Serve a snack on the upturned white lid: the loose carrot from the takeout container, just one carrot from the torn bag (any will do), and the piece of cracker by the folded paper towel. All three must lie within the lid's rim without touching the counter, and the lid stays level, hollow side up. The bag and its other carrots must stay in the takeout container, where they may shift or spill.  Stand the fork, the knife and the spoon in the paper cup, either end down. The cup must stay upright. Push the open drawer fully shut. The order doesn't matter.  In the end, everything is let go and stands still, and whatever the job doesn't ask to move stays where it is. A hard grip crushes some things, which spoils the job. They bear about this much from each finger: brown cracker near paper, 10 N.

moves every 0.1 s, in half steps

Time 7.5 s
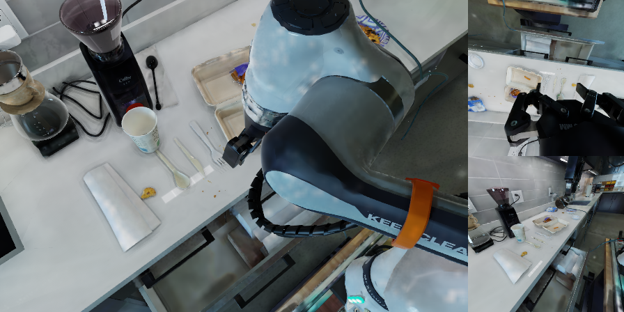C563 R511641325492599513429503429085e612570244

R477518500499488498460
R453538502498478499460
R438550502497470497460
R426560501495466497466
R420564503495462495475
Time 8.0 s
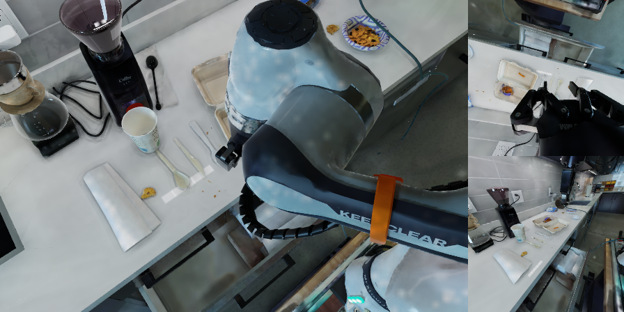C563 R504648325491599511439504421052e607566250

R420558503495464497484
R416554504495462495492
R412552505495460495500
R415548506495462495500
R413550507495462495500
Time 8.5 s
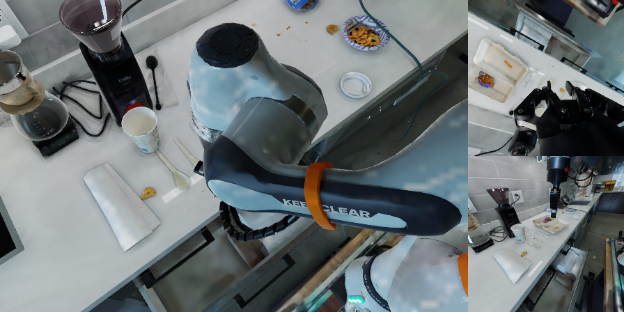C563 R491659325492599506459502409040e595562262

R411554509497462495500
R415552508497462497500
R414554511499462496500
R414554511498460494500
R418550512498462494500
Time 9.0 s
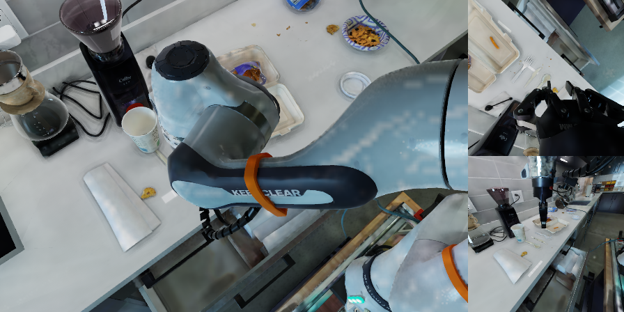C563 R478670326494600502480501402040e581561273

R414552511498462494500
R410554512501460496500
R414552513501462496500
R412556511501462496500
R412554513501462496500
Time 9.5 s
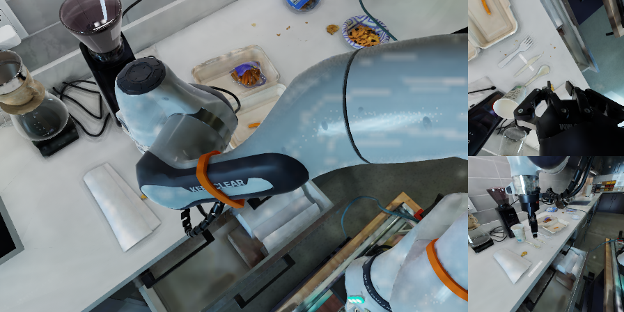C563 R465680326496600500502500400040e567564283

R416550512501464496500
R435536511501472496500
R441530512501476498500
R449524512501480498500
R453520511501480498500
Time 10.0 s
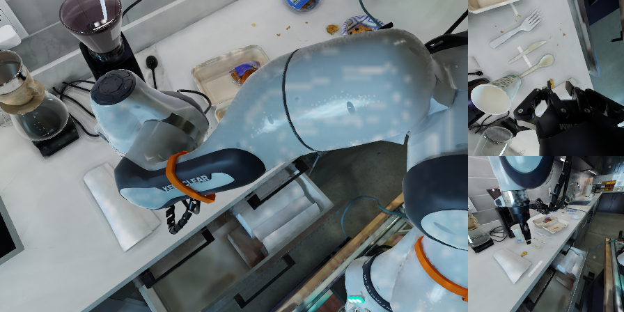C563 R456688327499600499516500401040e557568290

R458516507501482498500
R465514507501484498500
R469510506501486498500
R473508507501488498500
R475506507501488498500
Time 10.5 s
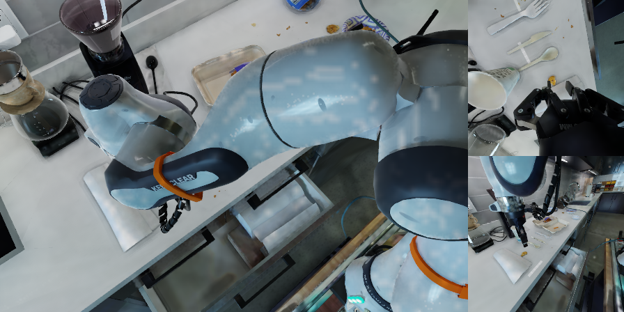C563 R451692327499600499525499403040e552571293

R477506506501488498500
R479504506501490498500
R485502504501492498500
R489498505501494498500
R493496504503494497500
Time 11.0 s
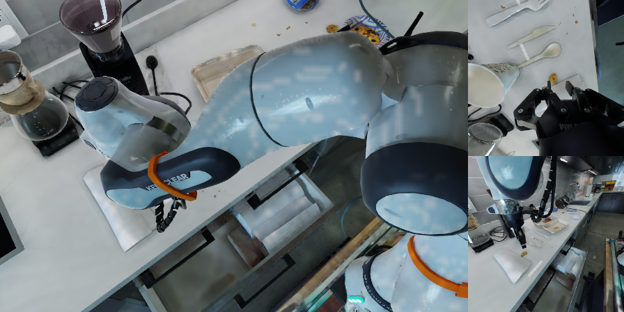C563 R449693327499600499528499404040e550573295

R495494503
R495492503
R495492503
R497494503
R499496502
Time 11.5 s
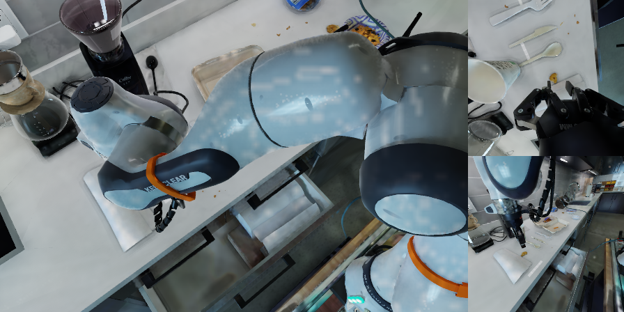C563 R448692328500600500530500404040e550573295

hold
hold
hold
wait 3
R501528502500502500500
R499552502
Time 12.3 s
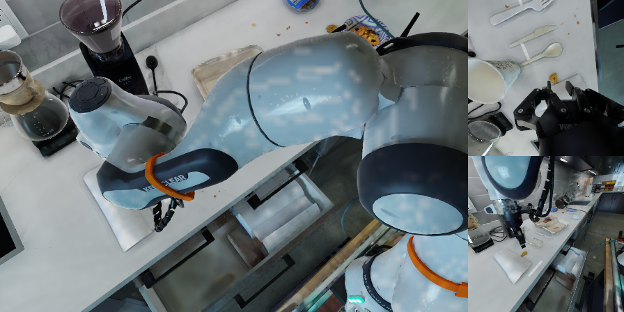C563 R448693328501600500530500405040e549574295

R499560502501504502500
R495564503501506504500
R493558504501506504500
R494550502501508504500
R494540502501508504500
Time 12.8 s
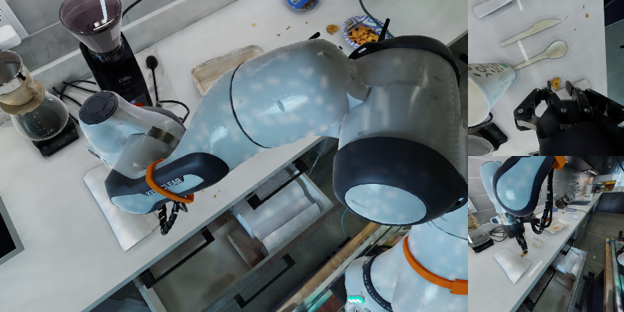C563 R448704328502600499530498405040e545577298

R494532502503508503500
R494524502503506505500
R494520502503506505500
R494518500503506505500
R496520501503506503500
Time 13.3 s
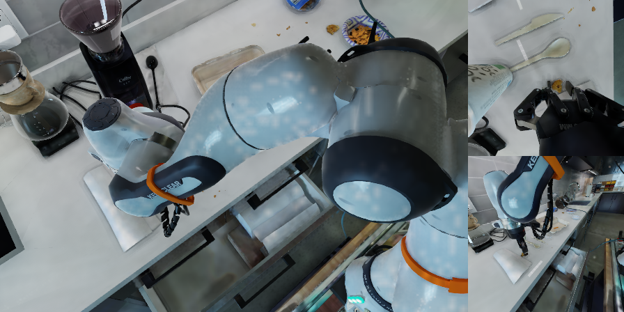C563 R448708328502600499530498404040e543579299

R498520501503506503500
R498516501501506504500
R496510501501506504500
R500500500500500500500
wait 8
R496500501501504502500
R492498500503508505500
R492500500503508505500
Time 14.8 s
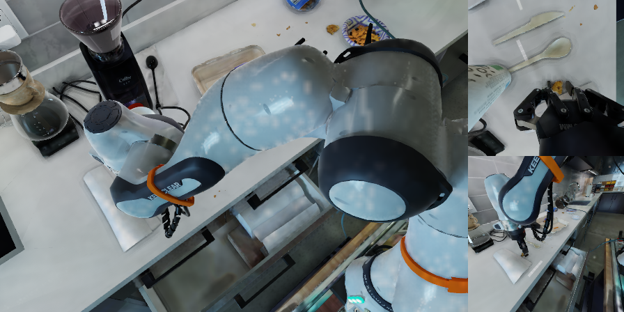C563 R448710328502600499529498404040e542579299

R492502500503508505500
R494502502501506504500
R494502502501506504500
R495502503501506504500
R494502502501506504500
R494502502501506504500
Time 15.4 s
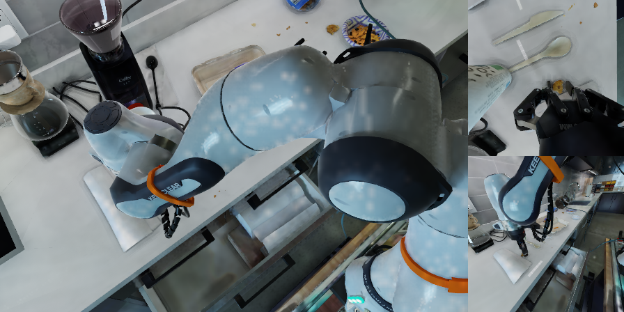C563 R447710328502600499528499404040e542580299

R496502501501504504500
hold
hold
hold
R503500497
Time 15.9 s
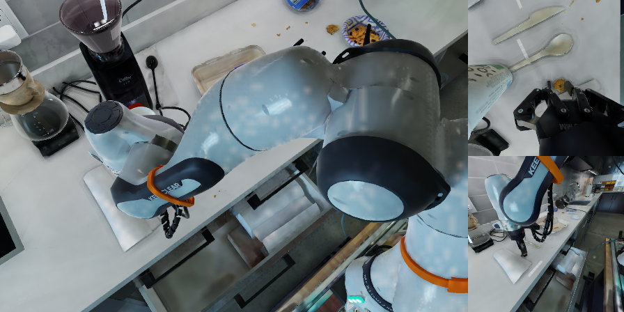C563 R446710329500600500527500404040e542580299

R505500497
R505500497
R505500497
R502500499500500500487
R500498500500500500487
R500498500499500498489
R501498498
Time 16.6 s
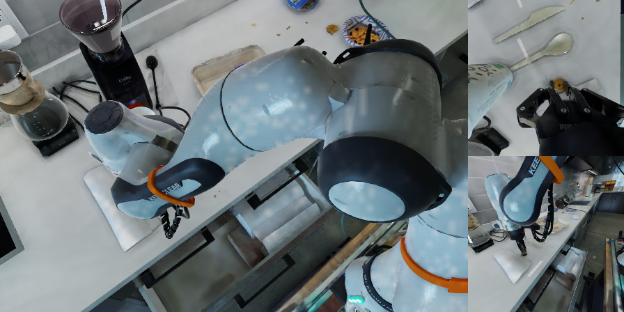C563 R446709329499600500527500404027e542579299

R506484500
R511468503
R521444509
R533420514
R544398519
R554386523
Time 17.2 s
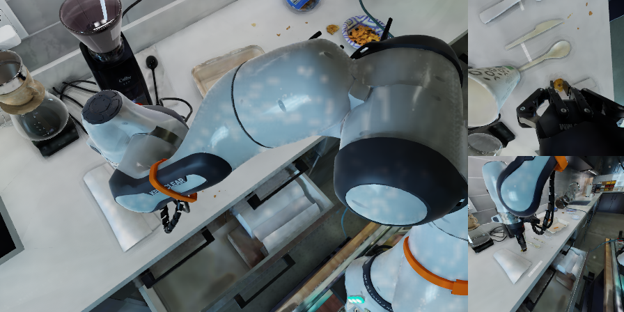C563 R448701331500600502525502403027e546576297

R545412515
R534442503
R523472494496496499500
R516490490493496498500
R508494492496496499500
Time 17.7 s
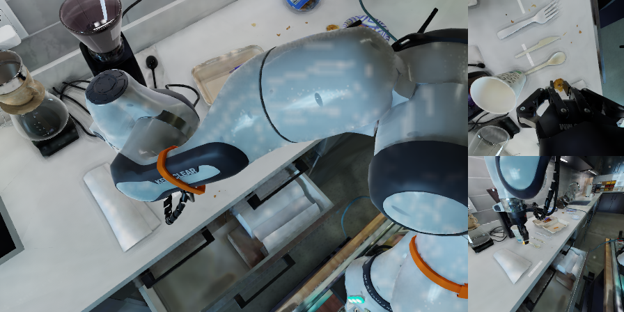C563 R453693333500600501526501403027e552572294

R503494497
R500494500
R498494501
R498496501
hold
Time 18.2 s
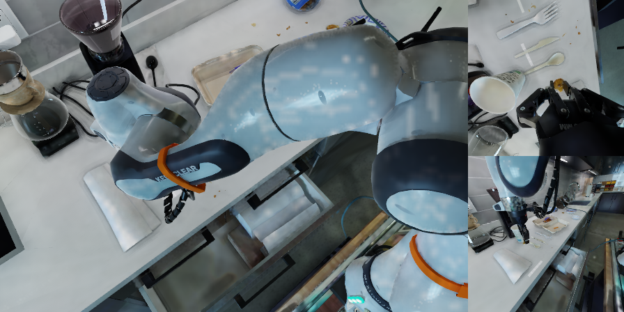C563 R453692333500600500527500404027e553571294

hold
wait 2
R525494516
R550490530
R573484542
R563484535
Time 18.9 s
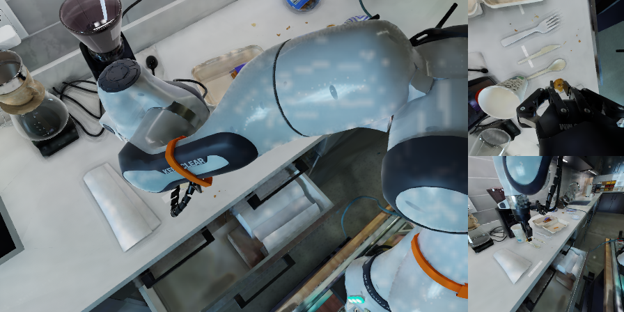C563 R458691336500600500527500404027e555570294

R569488535
R574492536500502500500
R583496540
R565498534
R566498536
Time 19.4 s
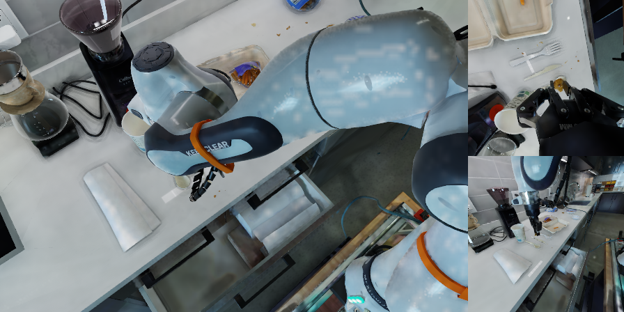C563 R471690343502600499526498403027e562567292

R568498538
R576498544
R558498538503500505500
R560498540503500505500
R563498541503500505500
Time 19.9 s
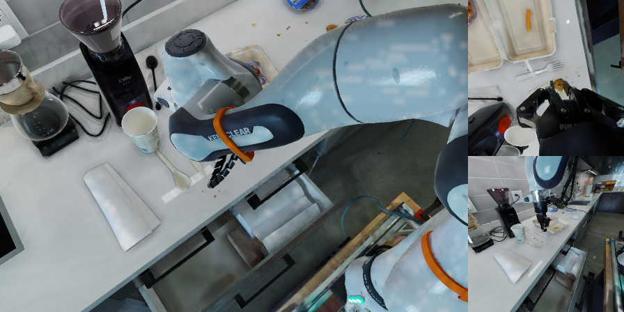C563 R485689350502600498526498403027e567565290

R573500547503500505500
R556500539503500505500
R560498540505500505500
R563498541505500505500
R573498547503500505500
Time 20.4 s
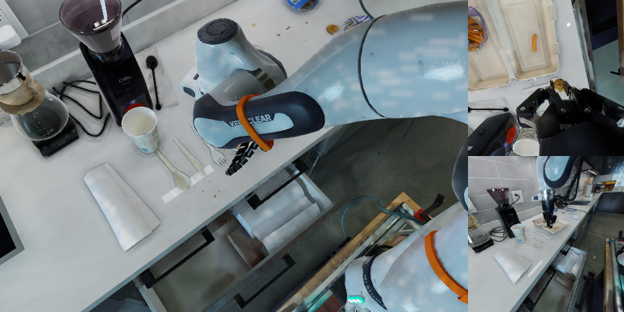C563 R498690357502600498525498403027e572563289

R556498539
R559498542
R561498544505500505500
R571498547505500503500
R556498539
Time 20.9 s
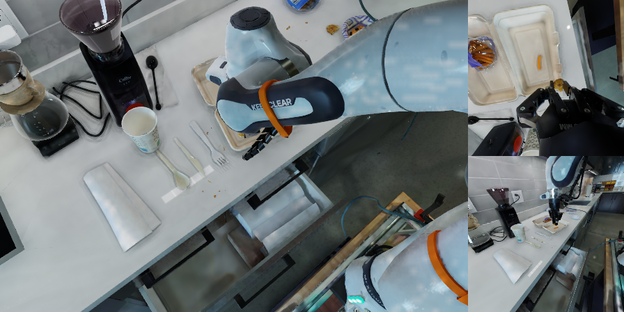C563 R511689364502600498525498403027e576562288

R559498542
R562498546505500503500
R572500551505500503500
R557500543505500503500
R560500546505500503500
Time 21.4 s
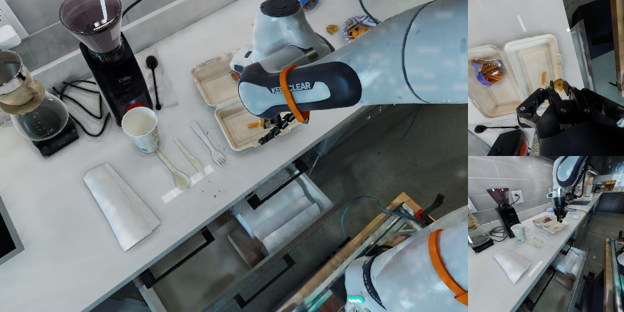C563 R523689371501600498524497403027e579562288

R564498547505498503500
R572498553505498503500
R558498545505500503500
R562500546507500502500
R564500547507500502500
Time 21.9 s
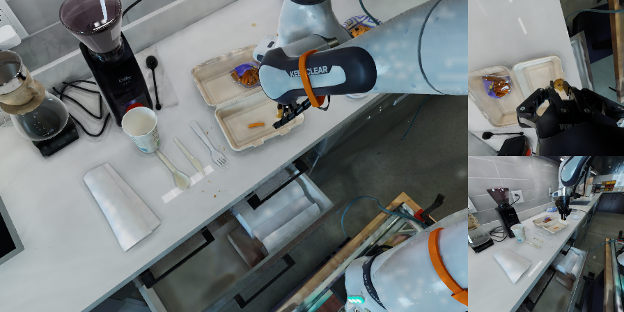C563 R535689378501600498524497403027e581562288

R574500553507498502500
R559498544
R562500547
R563500551
R573500557
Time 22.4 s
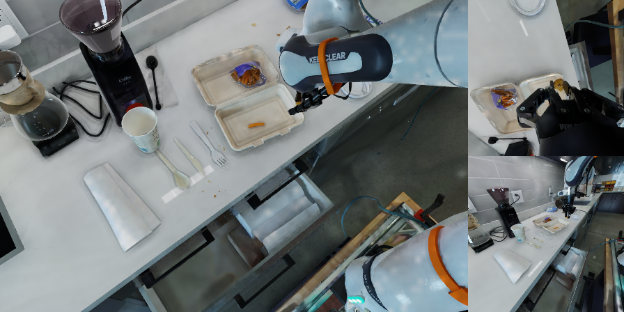C563 R548689384500600498524498403027e583562289

R557500551
R561500556
R564502561504500499500
R573504570
R558506561
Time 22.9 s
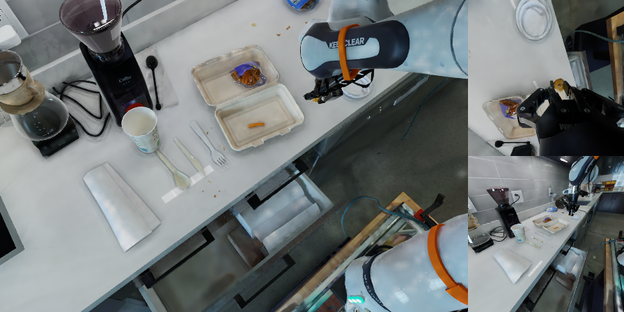C563 R561688390499600499524500403027e584562291

R562510562
R564514561
R574516567
R559514559
R562520560
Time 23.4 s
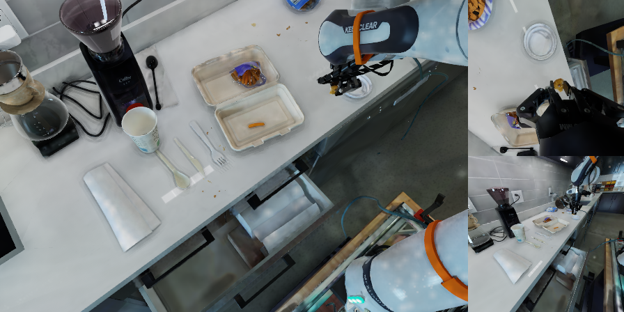C563 R573689397499600500524500403027e585563296

R565526563
R570530566
R562528560
R554532556
R545532552
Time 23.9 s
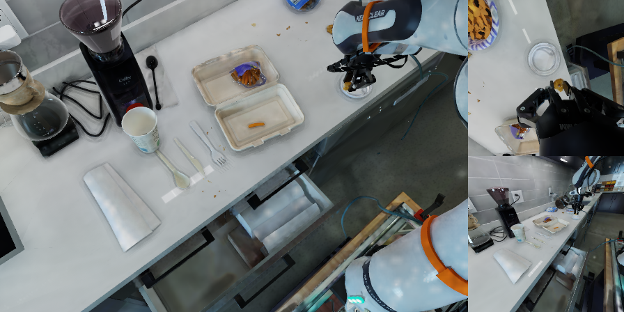C563 R584693403499600498524499403027e585565302

R538530550503502497500
R536528548
R533524545
R528522542
R525520539
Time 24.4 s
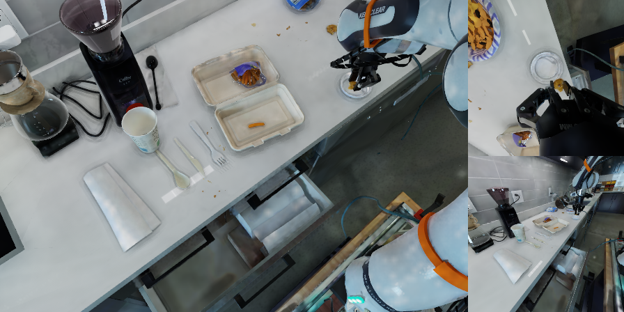C563 R588696406499600498523498403027e584567306

R524518537
R524518537
R524518537
R521516534
R517514531
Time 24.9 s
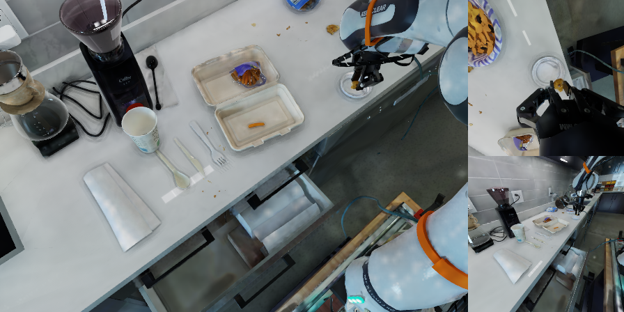C563 R591698408499600498523498403027e584568309

R512510530
R510508528
R509508527
R508508523
R504508515
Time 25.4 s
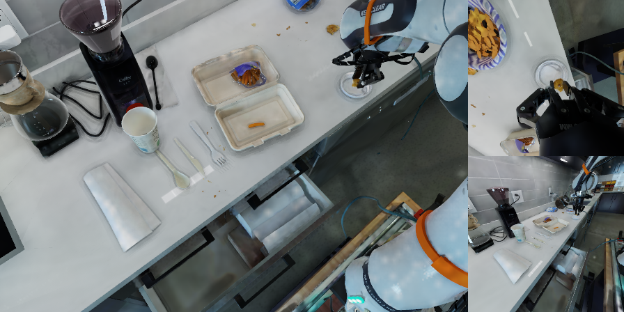C563 R593699411500600500523500403027e584569311

R500506508
hold
R496498499
R497496497
R499496496
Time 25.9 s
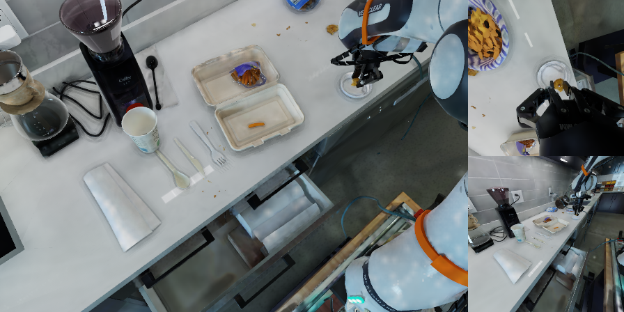C563 R593699412500600500523500403027e584570312

R499496496
R501496496
R499496496
R499496496
R499496496
R499496496
R500512500
R501524502
R501532504
R503540505
R504540507
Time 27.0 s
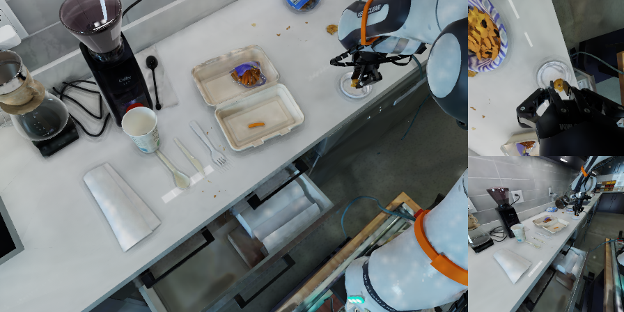C563 R593701412500600500522500403027e583570313

R505540509
R503536510
R503530510
R503528510
R500528508
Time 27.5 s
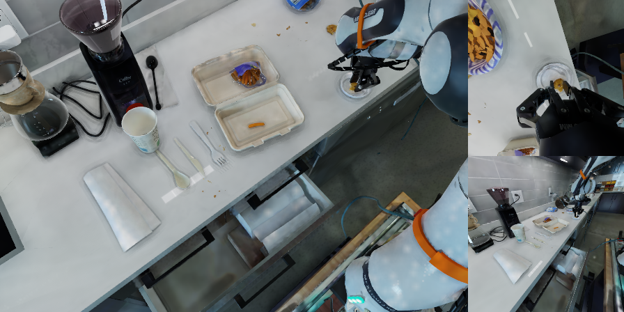C563 R593705412500600500522500403027e583572316

R500524508
R500520508
R500516508
R500514508
R500512508
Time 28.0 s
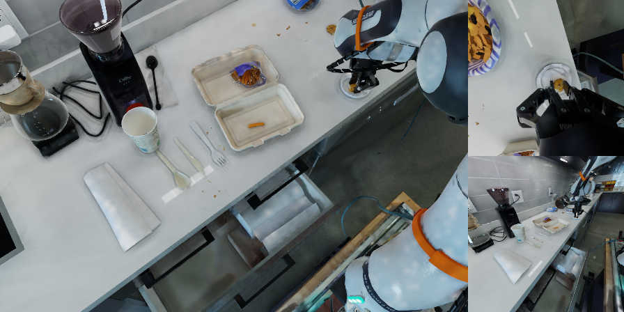C563 R593707413500600500523500403027e582573317

R500508506
R502504506
R503500503
hold
hold
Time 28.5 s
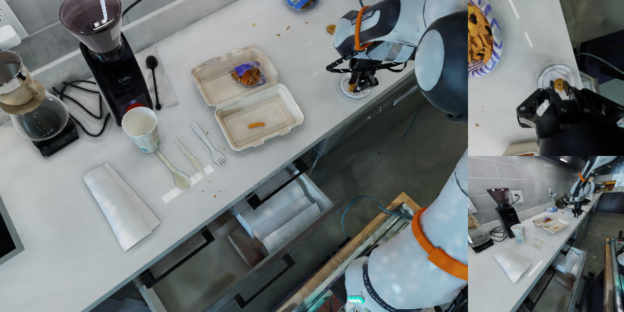C563 R593708414500600500523500403027e582574318

hold
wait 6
R499498498500500500507
R499498498500500500507
R499498498500500500506
hold
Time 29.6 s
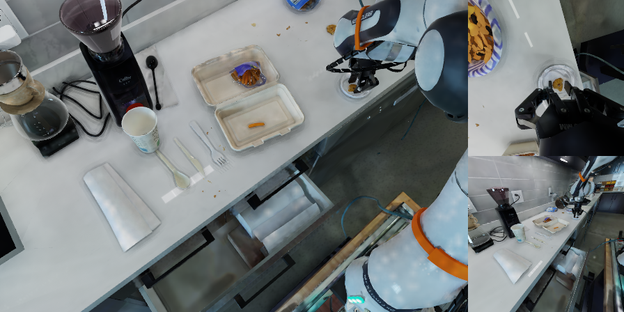C563 R593708414500600500523500403034e583573318

hold
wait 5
R492464494
R485430492
R456398476
R432380462
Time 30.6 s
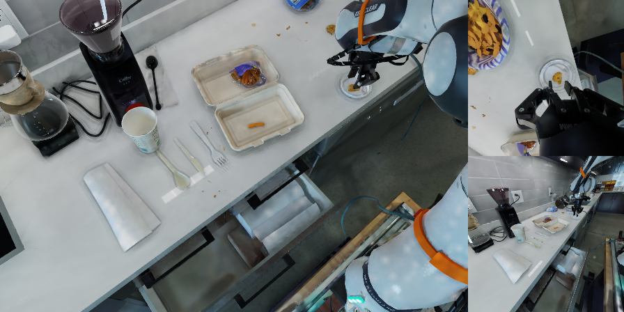C563 R591702414499600501524501403034e583571314

R417404452
R411436445
R414468440499504496500
R441490452497504495500
R444500455497506495500
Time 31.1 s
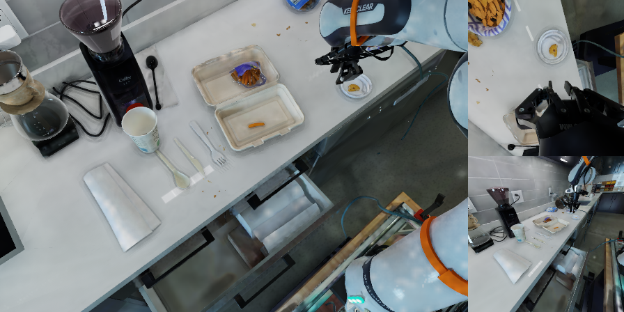C563 R572688406497600501524501403034e583565301

R443502457498506494500
R432502456498504494500
R443500464500504494500
R438500463500504494500
R438500463502504493500
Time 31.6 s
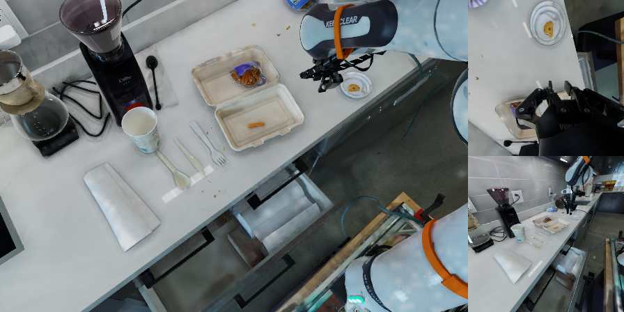C563 R559689399497600499523499403034e581564298

R429500459502504493500
R444500467502504493500
R439500467503504495500
R437500467505504495500
R429502465505504495500
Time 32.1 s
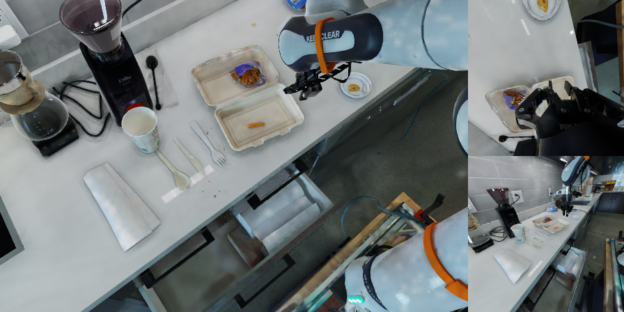C563 R545689392498600498523499403034e580564295

R443502472505504495500
R438504471505504495500
R436504471505504495500
R430506471505506495500
R440506477505504495500
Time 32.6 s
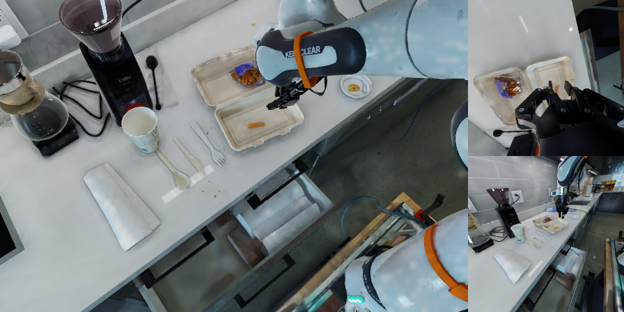C563 R532689385498600497522498402034e578563294

R447506479505504497500
R457508485505504497500
R462510489505504497500
R467510492505504497500
R472512495505504497500
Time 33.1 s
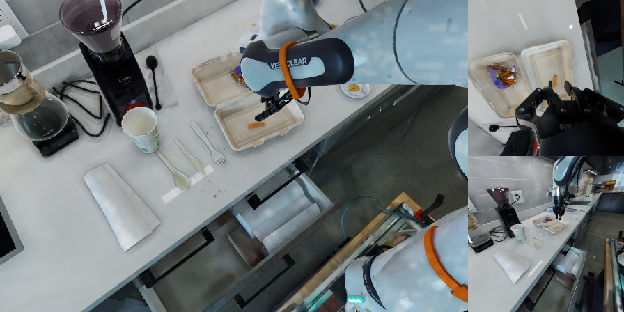C563 R523689381498600498522498402034e576563293

R477512498505504495500
R479512499505504495500
R482514501505504495500
R482514503505504495500
R482514503505504497500
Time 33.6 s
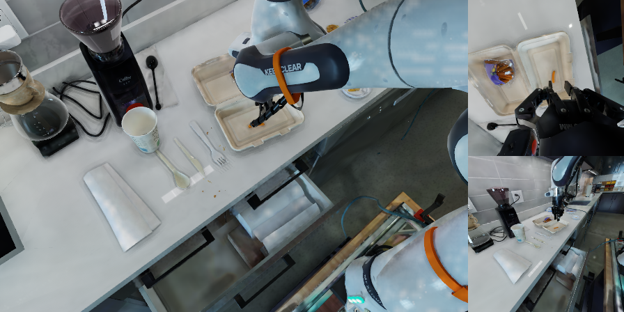C563 R519689378498600498521498402034e576563293

R485514506505502497500
R490514509505502497500
R494514510505502495500
R497514511505504495500
R497512511505504495500
